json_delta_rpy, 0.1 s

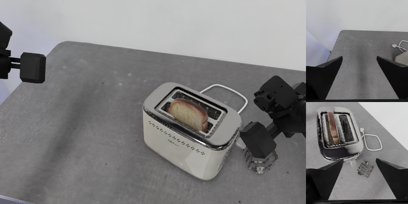R 340 -250 218, 50 36 -79, 74 -65 17, 84. L 352 317 282, 77 3 -64, 3 -100 -1, 86. Camera -31 -80 630, 68 13 -72, 19 -98 0

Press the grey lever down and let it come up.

{"right": {"position": {"x": 1.4, "y": -5.1, "z": -2.4}, "rotation": {"roll": 0.2, "pitch": -1.2, "yaw": -0.9}}}
